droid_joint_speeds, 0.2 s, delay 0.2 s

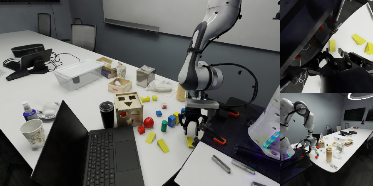R joints -30 41 19 -153 23 171 16, 261 27 46, -26 36 -90, 81 59 0, 48. Camera 120 598 609, 54 -65 -54, -76 -65 2

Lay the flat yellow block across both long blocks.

[0.01, 0.02, 0.00, 0.01, 0.00, 0.02, 0.00, 0.45]
